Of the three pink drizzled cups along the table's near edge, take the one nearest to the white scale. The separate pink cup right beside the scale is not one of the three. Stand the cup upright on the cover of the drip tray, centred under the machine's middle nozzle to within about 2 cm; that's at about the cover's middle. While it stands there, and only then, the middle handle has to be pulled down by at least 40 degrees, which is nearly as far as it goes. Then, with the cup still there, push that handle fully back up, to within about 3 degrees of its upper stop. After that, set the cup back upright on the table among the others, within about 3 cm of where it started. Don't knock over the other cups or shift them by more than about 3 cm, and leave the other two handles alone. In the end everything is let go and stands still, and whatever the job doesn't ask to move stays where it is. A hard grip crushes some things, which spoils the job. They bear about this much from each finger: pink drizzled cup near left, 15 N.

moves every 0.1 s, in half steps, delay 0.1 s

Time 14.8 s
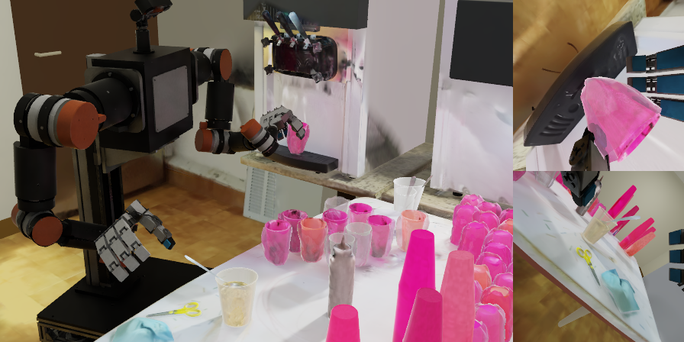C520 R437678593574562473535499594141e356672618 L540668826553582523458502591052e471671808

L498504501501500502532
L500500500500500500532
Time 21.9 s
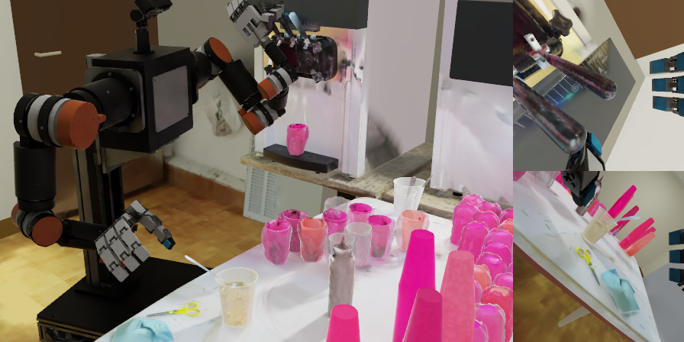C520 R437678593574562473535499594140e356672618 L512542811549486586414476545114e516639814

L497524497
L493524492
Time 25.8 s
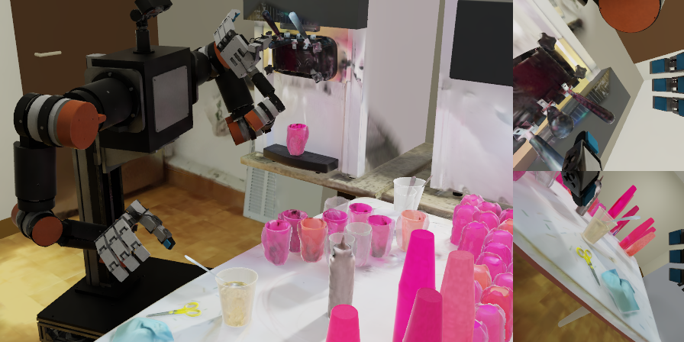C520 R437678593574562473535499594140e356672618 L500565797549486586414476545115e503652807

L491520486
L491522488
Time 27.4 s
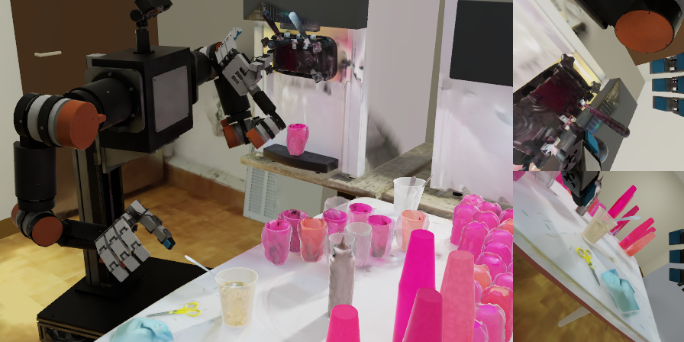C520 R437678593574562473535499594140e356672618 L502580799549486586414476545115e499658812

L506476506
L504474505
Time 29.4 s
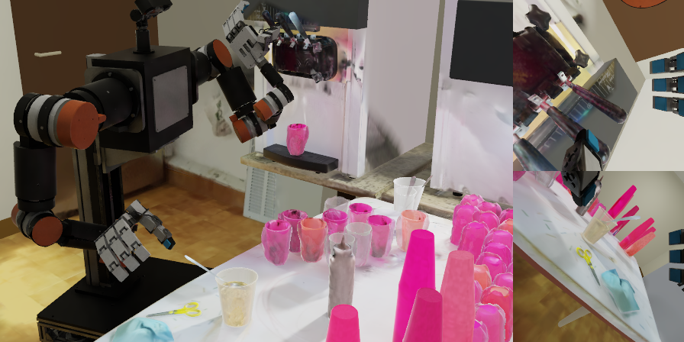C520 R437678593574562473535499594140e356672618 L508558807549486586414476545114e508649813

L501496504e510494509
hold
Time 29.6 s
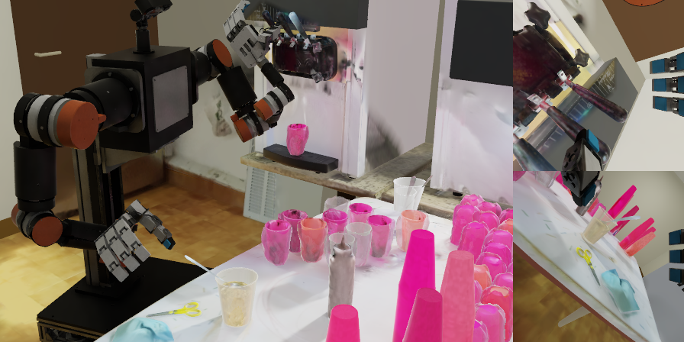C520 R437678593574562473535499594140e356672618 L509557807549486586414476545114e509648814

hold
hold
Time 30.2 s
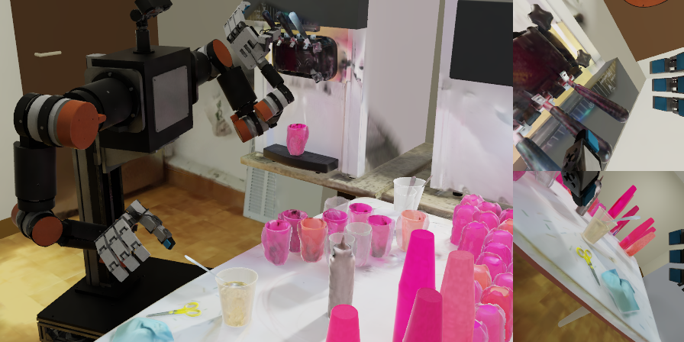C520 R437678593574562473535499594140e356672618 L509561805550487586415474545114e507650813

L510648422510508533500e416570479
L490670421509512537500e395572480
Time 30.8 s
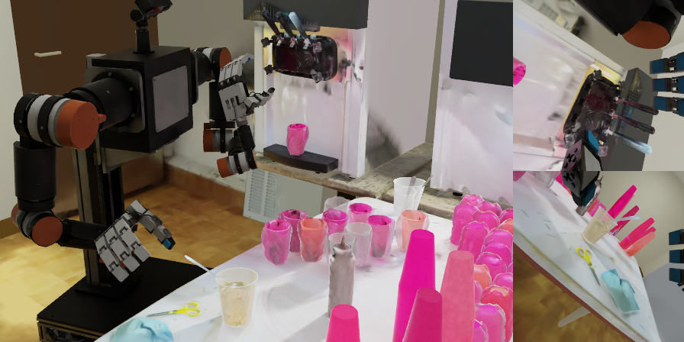C520 R437678593574562473535499594140e356672618 L503611784561502579437442551114e476669807

L466560487502506516500e449512493
L485522495500504506500e480504499
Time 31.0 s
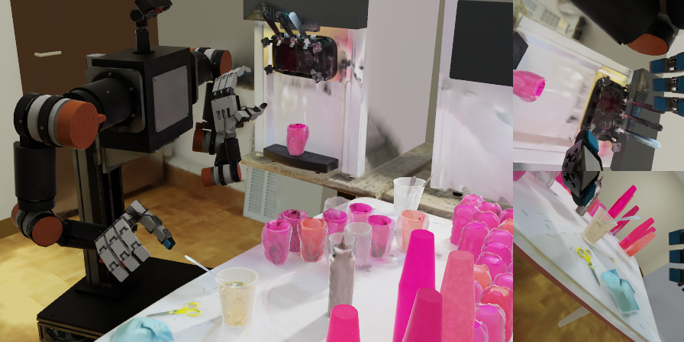C520 R437678593574562473535499594140e356672618 L498621781564506577443436552114e468671806

L497502499
hold
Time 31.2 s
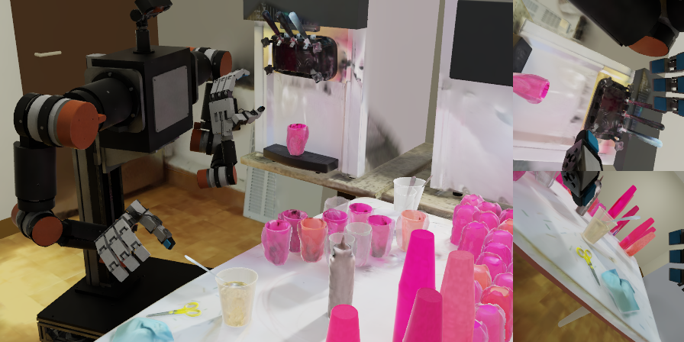C520 R437678593574562473535499594140e356672618 L497622781564507576445435553114e466672806

hold
hold
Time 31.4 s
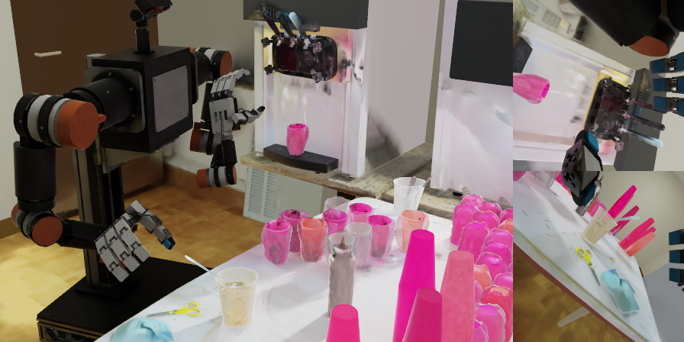C520 R437678593574562473535499594140e356672618 L497622781564508576445435553114e466672806

L509502507497500503500e500500500
L535508528486500509500e500500500
L565518555473502518500e502500499
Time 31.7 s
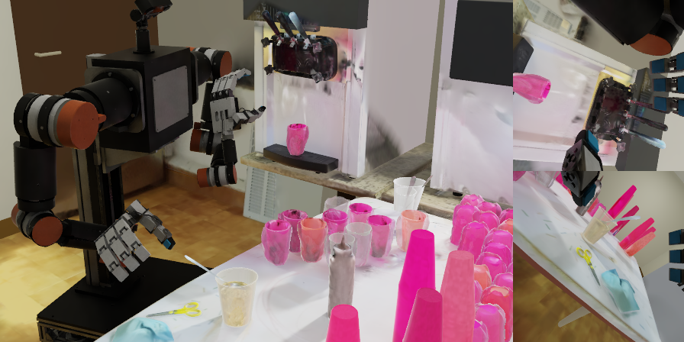C520 R437678593574562473535499594140e356672618 L499623783564511576447435555114e466672806

L581530577460502525500e501500502
L586548592449502525500e500500500
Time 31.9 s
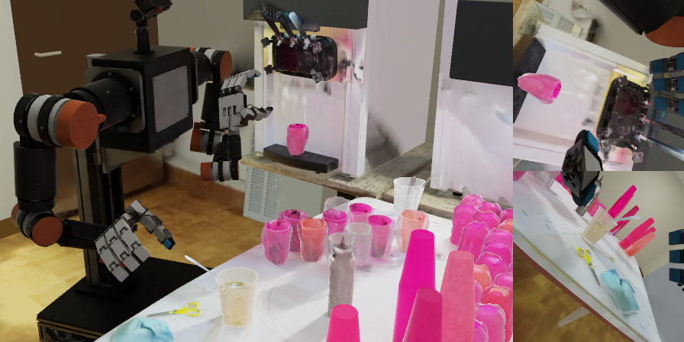C520 R437678593574562473535499594140e356672618 L510626792563531571455440566114e466672806

L583566600440502524500e500500500
L571580596435502521500e500500500
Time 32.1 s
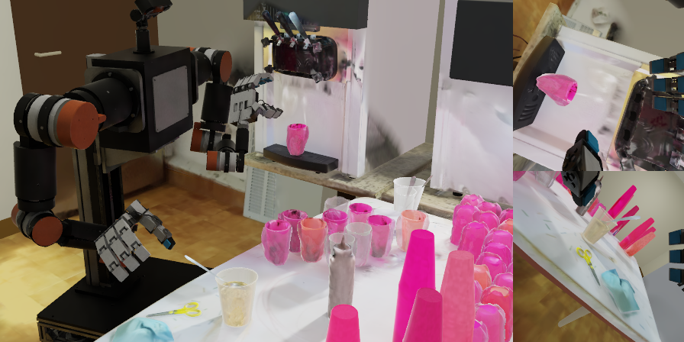C520 R437678593574562473535499594140e356672618 L519634803560552561461453579114e466672806

L555588582436500517500e500500500
L539586567438498512500e500500500
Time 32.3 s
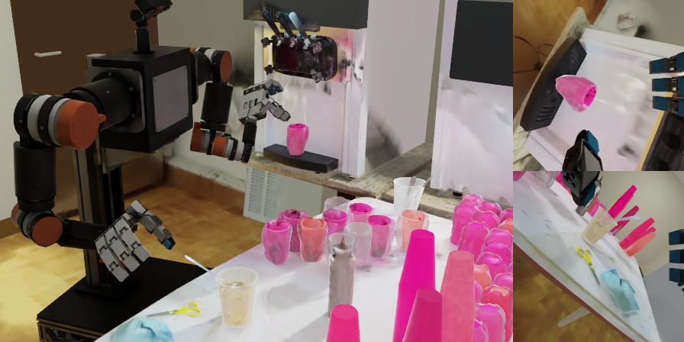C520 R437678593574562473535499594140e356672618 L525641811557566549463468587114e466672806

L525574551447496506500e500500500
L514556533460496502500e500500500
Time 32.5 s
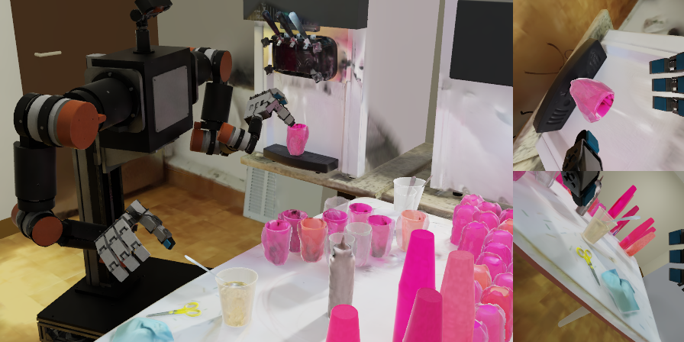C520 R437678593574562473535499594140e356672618 L528650817554577533463487592114e466672806

L506532517477498500500e500500500
L502510506492500501500e500500500
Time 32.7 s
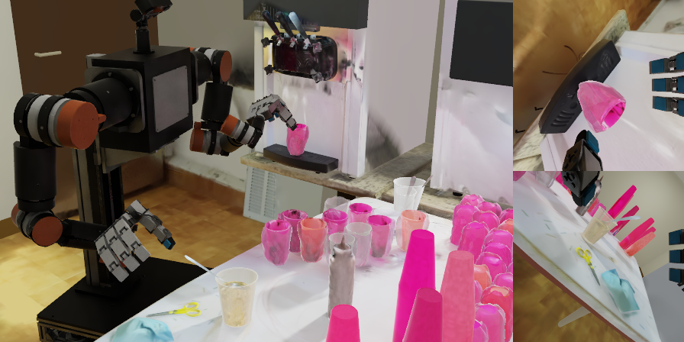C520 R437678593574562473535499594140e356672618 L530655820554581523462499593114e466672806

hold
hold
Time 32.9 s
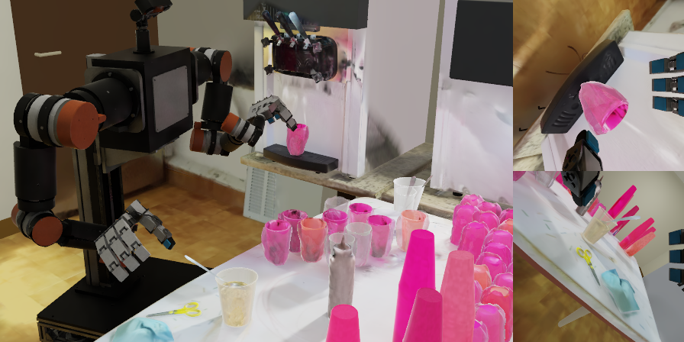C520 R437678593574562473535499594140e356672618 L530656821554582521462501593114e466672806

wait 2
L506508504500498500495
L512514510500496500495
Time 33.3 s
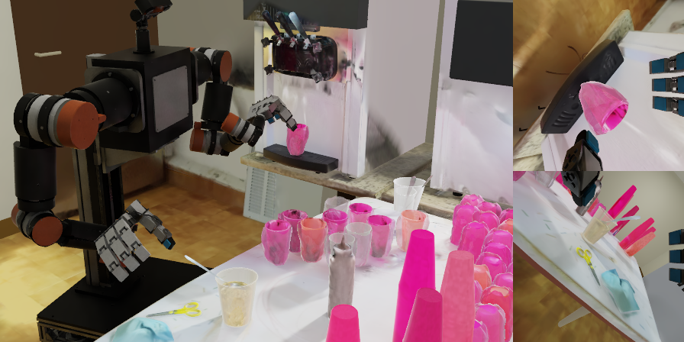C520 R437678593574562473535499594140e356672618 L530657821554582521462501593114e467672807

L516514514500494500492
L517516511500494500492
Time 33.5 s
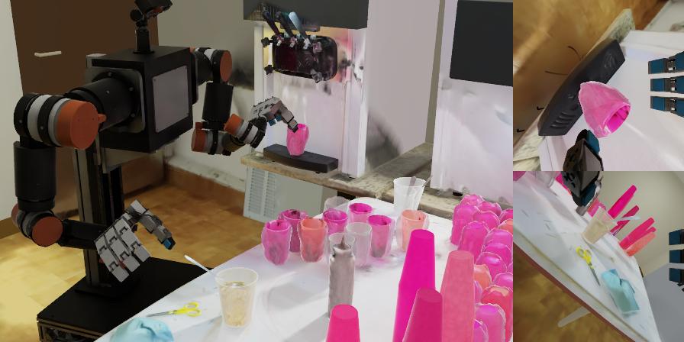C520 R437678593574562473535499594140e356672618 L532658822553582522460501592108e468672807

L516516509500496500492
L515516512500496500492
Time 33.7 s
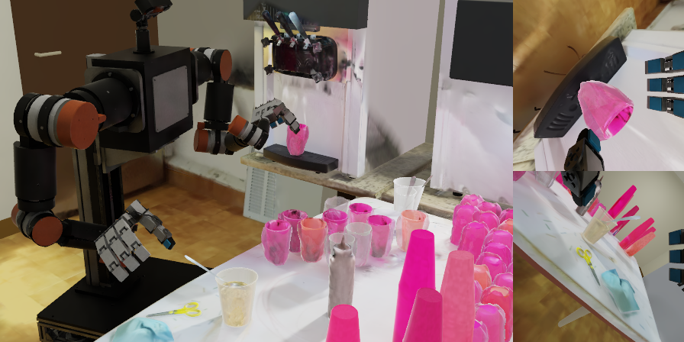C520 R437678593574562473535499594140e356672618 L533660823553582523459501591099e470671808

L514518510500498500492e499498498
L513520508500500500492
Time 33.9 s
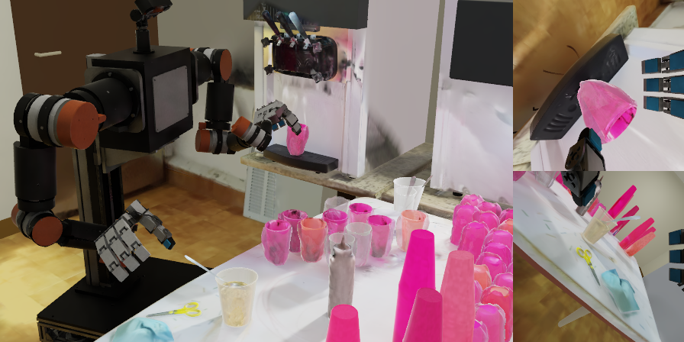C520 R437678593574562473535499594140e356672618 L535662824553582523458501591090e471671809

L513522506
L513518506
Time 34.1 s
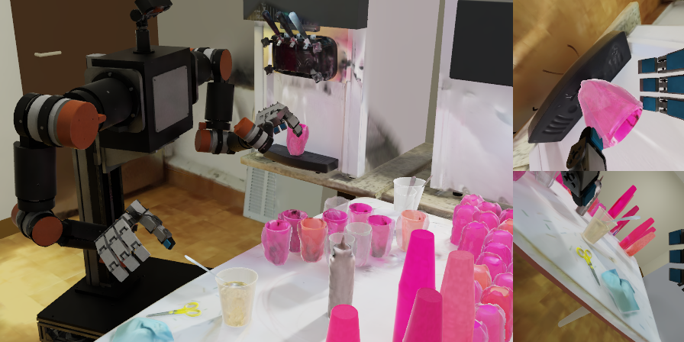C520 R437678593574562473535499594140e356672618 L537665825553582523458501591084e472671809

L506512504
L505510502
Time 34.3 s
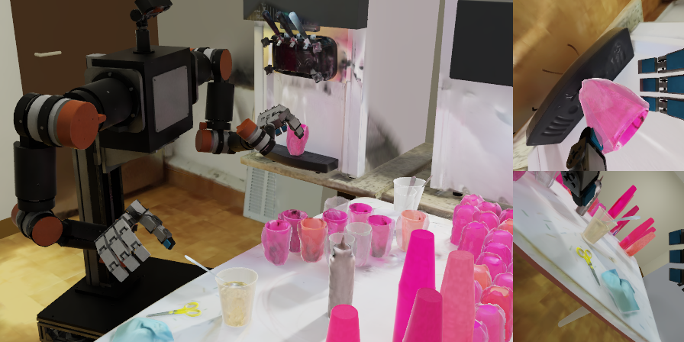C520 R437678593574562473535499594140e356672618 L538666826553582523458501591084e472671809

L510514503e492498490
L508514505e492498490
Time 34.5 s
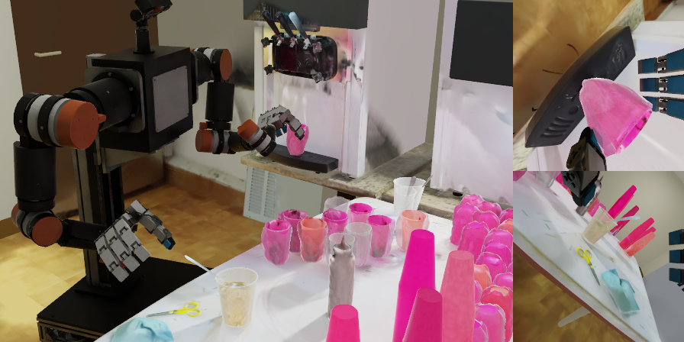C520 R437678593574562473535499594140e356672618 L539667826553581523458501591084e471671809

L501508504
L498502505501500502495
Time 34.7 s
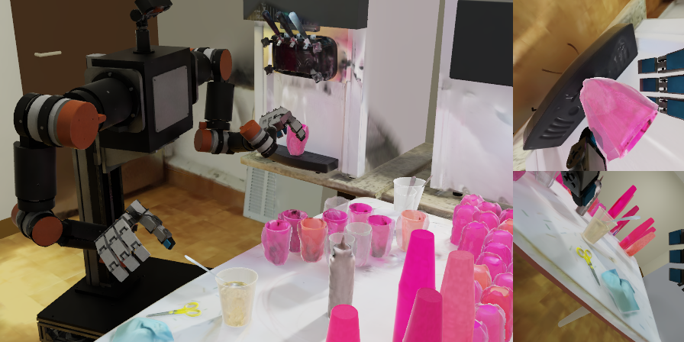C520 R437678593574562473535499594140e356672618 L539669826553582523458501591084e470671808

L496500508500500500495
L498500505500500500492
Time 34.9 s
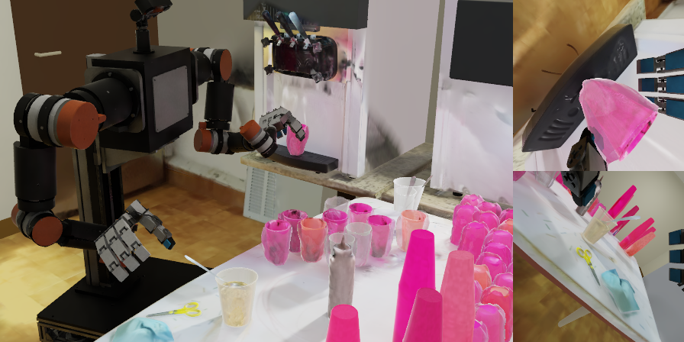C520 R437678593574562473535499594140e356672618 L539669827552582523458501591078e470671809

L501500502500500500492
L500498500500500500492e492498490
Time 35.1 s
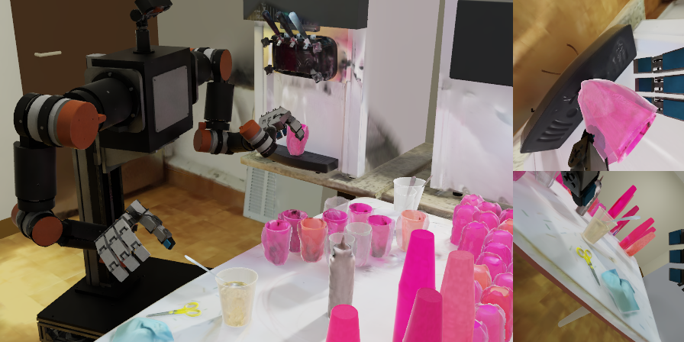C520 R437678593574562473535499594140e356672618 L539669827552582524458501591069e470671809

L500498500500500500492e490498491
L498502501500498500492
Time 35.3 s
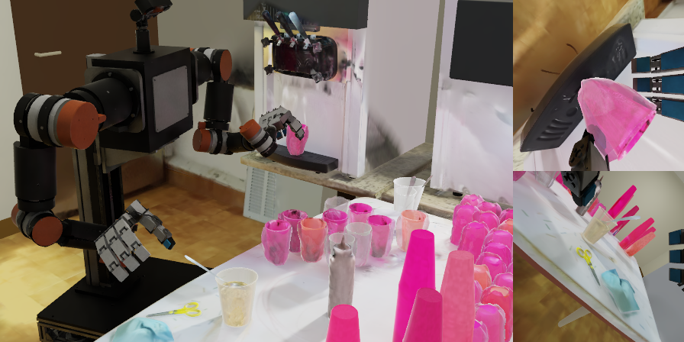C520 R437678593574562473535499594140e356672618 L539669827553582524458501591062e469671808

L500500500500500500492
L500490500500500500495
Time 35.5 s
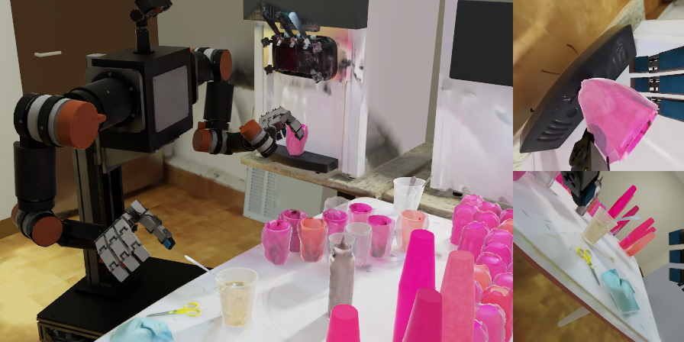C520 R437678593574562473535499594140e356672618 L539669827553582524458501591053e469671808

L500484500
L499484496
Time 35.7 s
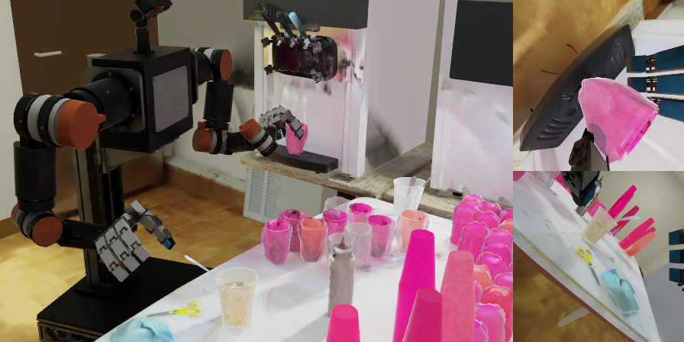C520 R437678593574562473535499594140e356672618 L539667827552582524457501590052e469671808

L495484493
L493484492
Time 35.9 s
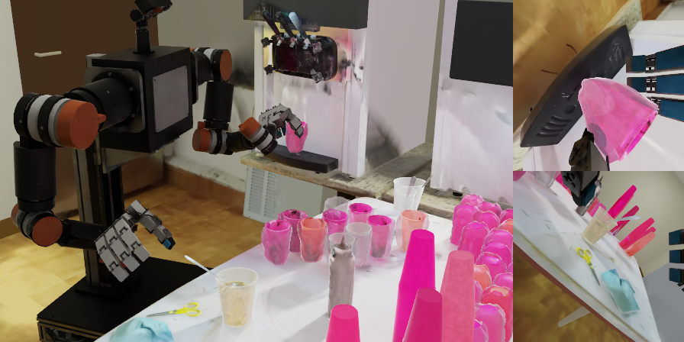C520 R437678593574562473535499594140e356672618 L538665827552582524457501590052e469671806

L492486490
L495494493
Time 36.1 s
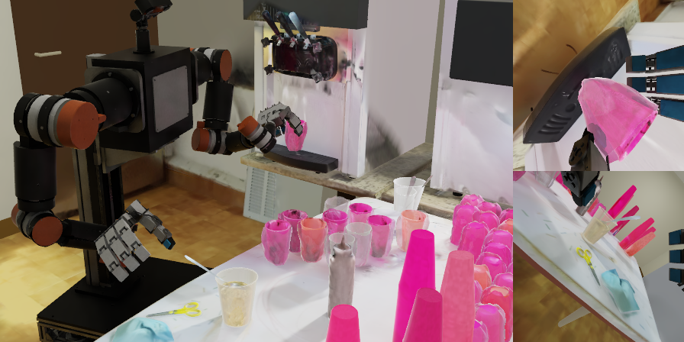C520 R437678593574562473535499594140e356672618 L538664826552582524457501590052e468671806

Le506502504
Le506502506
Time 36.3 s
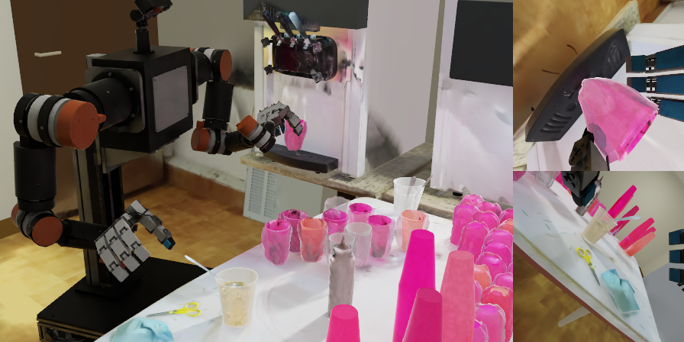C520 R437678593574562473535499594140e356672618 L537664826552582524457501590052e468671805

hold
hold
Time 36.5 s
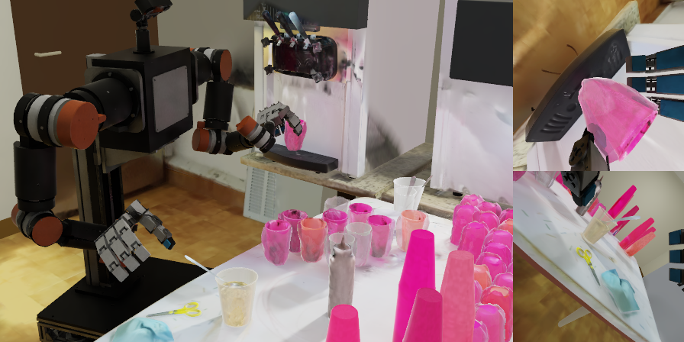C520 R437678593574562473535499594140e356672618 L537664825552582524457501590052e469671806

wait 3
L505496496502504499500e500500500
L523490481506512500500e500500500
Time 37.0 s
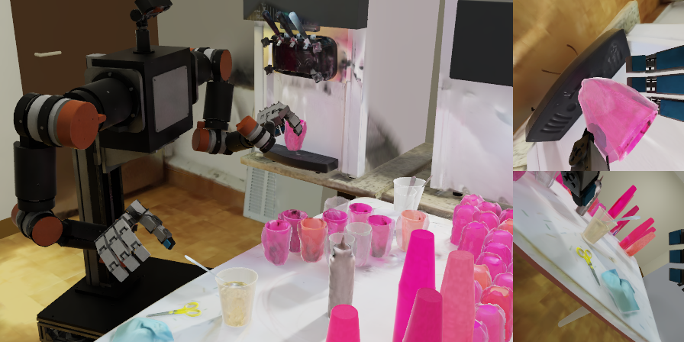C520 R437678593574562473535499594140e356672618 L538663825553582524458501591052e469671806

L543486459510524498500e501498497
L559480434514536497500e501500497
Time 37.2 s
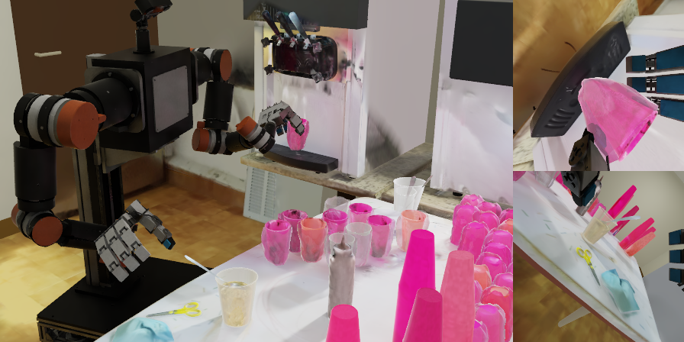C520 R437678593574562473535499594140e356672618 L543661821556580522467497594052e469671806

L573480408516546498500e503498497
L578484380516556496500e503498497
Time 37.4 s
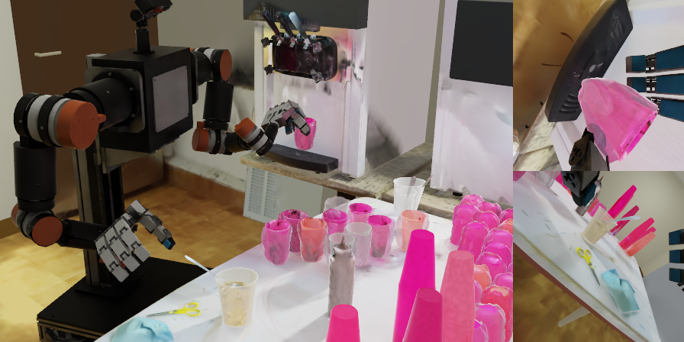C520 R437678593574562473535499594140e356672618 L551659811560578517484491598052e469670805

L574490352514564497500e501500497
L562502324513570500500e502498495
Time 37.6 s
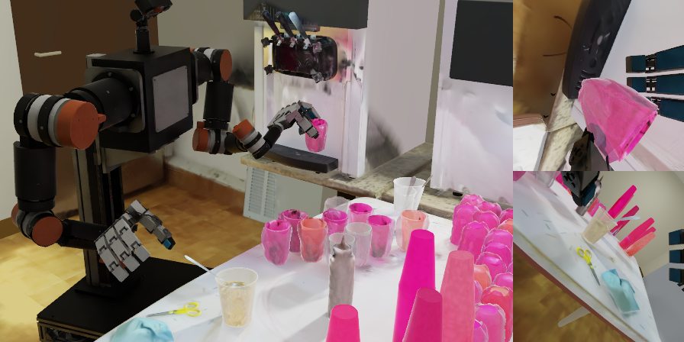C520 R437678593574562473535499594140e356672618 L560658794564577505510485598052e469670805

L543516302511574500500e502498495
L517528288507578502500e504498494
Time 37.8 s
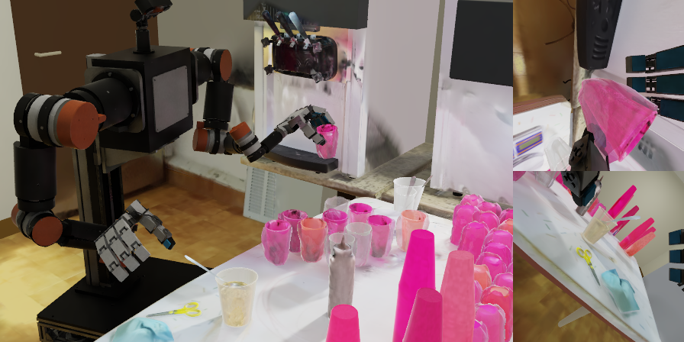C520 R437678593574562473535499594140e356672618 L564659778564577494531482594052e470670804

L489540281504580505500e503498497
L459552287501576508500e504498494
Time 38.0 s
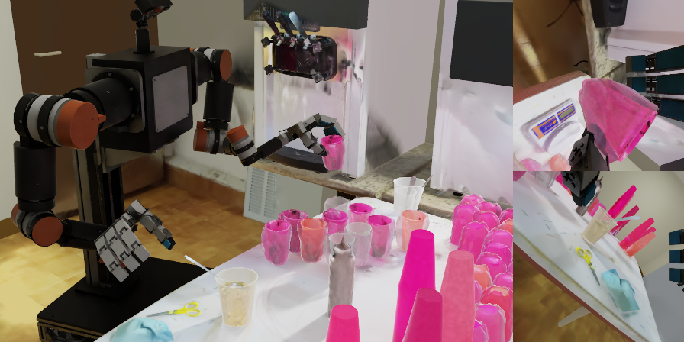C520 R437678593574562473535499594140e356672618 L564664747555578471565481574052e470670804

L436556304498570513500e504496492
L418556326497566516500e502498495
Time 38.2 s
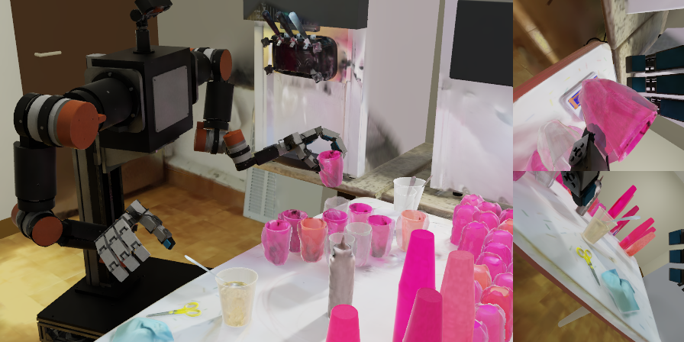C520 R437678593574562473535499594140e356672618 L558670724541580457583486553052e470669803

L407554353497560516500e501498497
L406550381497552516500e501498497
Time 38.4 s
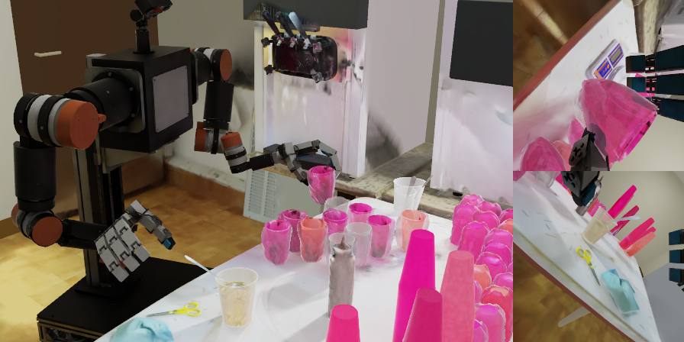C520 R437678593574562473535499594140e356672618 L547676707524582448595492532052e471669803

L418542413497540514500e501498496
L438530440497528510500e501498496
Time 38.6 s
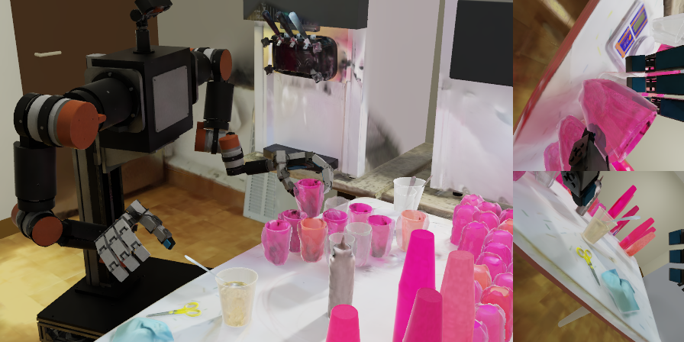C520 R437678593574562473535499594140e356672618 L538681697510582444599498516052e471669803

L463518469498516507500e501498497
L488506490e500500500
